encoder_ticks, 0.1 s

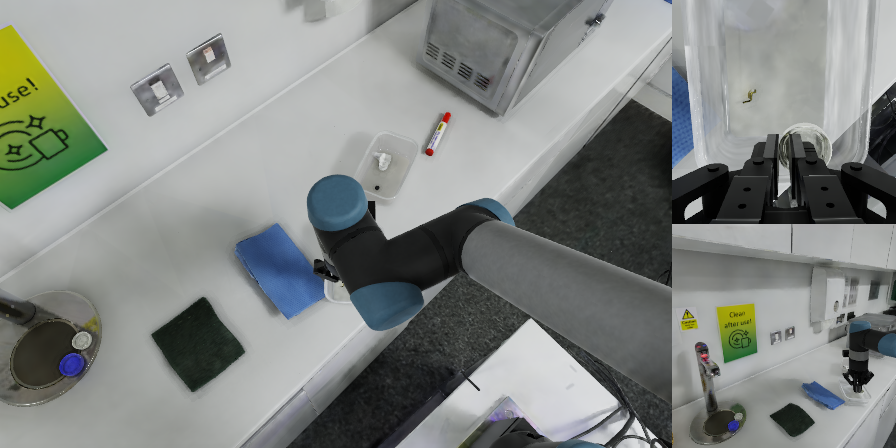R joints -193 -85 128 -130 -95 28, 427 17 85, -7 -8 -99, -65 -75 10, 6. Camera 229 211 832, 37 -29 -88, -63 -78 -1
-147,1082,3503,566,964,2370,6

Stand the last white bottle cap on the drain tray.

-30,1141,3388,615,988,2486,0
